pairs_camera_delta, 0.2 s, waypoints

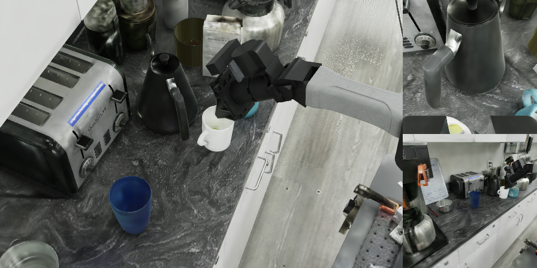R 45 -46 1245, -65 10 75, 54 -64 55, 9. Camera 1072, 1 -60 -80

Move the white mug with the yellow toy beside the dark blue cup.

position x=-1 y=+2 z=-3 rotation rx=+0.2 ry=-0.5 rz=-0.2 grip=-9
